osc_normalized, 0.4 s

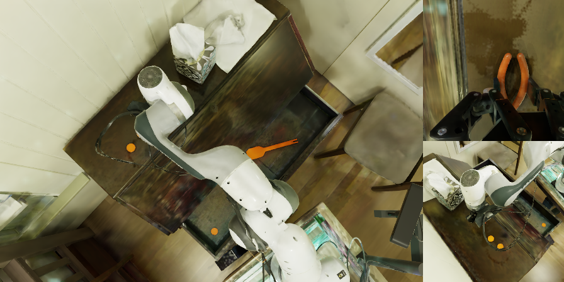R 764 23 408, -1 0 -100, 98 19 -1, 41. Camera 408 80 1576, 14 -10 -98, -60 -80 0

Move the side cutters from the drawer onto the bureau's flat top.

[0.011, 0.011, -0.052, 0.000, 0.000, 0.000, 0.97]
